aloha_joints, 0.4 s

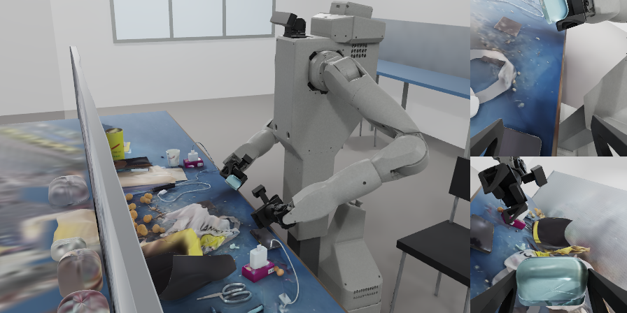R joints 10 -29 33 105 18 35 20, 372 53 139, 30 95 12, 70 -30 65, 60. L joints -18 66 -17 -100 48 2 66, 347 279 104, -2 -94 -34, -90 -13 41, 77. Camera 991 1684 879, -33 -88 -34, -93 36 0
[-0.318, 1.156, -0.293, -1.742, 0.840, 0.042, 1.145, 0.86, 0.172, -0.500, 0.583, 1.837, 0.322, 0.614, 0.341, 0.67]

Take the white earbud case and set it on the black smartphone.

[-0.337, 1.041, -0.276, -1.749, 1.033, 0.130, 1.177, 0.76, 0.142, -0.412, 0.618, 1.757, 0.386, 0.723, 0.282, 0.51]
